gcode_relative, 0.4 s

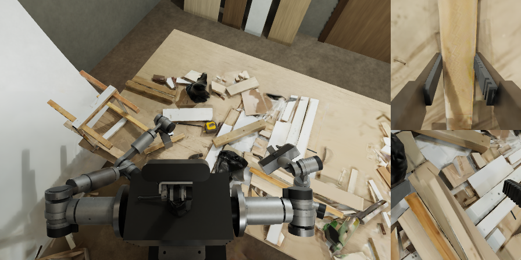R 323 -404 267, 58 -2 -81, 45 -83 34, 92. L 500 124 25, 8 -2 -100, -90 -42 -7, 29. Camera -144 -38 1314, 49 -1 -87, -1 -100 1

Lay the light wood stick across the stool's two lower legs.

T1 G91 G1 X57.9 Y67.0 Z-22.9 A5.7 B0.7 C-4.5 S92.0
T2 G91 G1 X-16.9 Y39.5 Z61.4 A6.1 B-9.5 C6.5 S0.0
